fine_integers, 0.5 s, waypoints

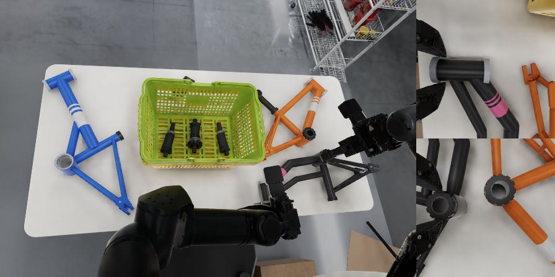R 377 -409 85, 2 -4 -100, 30 -95 4, 49. L 228 -180 26, 22 -27 -94, 7 -95 29, 43. Camera 150 212 894, 33 -21 -92, -7 -98 20
37670,-40874,8529,30661,4783,149,4932,22767,-17985,2589,28358,1497,2952,4285

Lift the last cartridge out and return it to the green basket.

37948,-40461,10059,30709,5040,348,7044,22488,-17499,3971,28378,1486,2894,6450
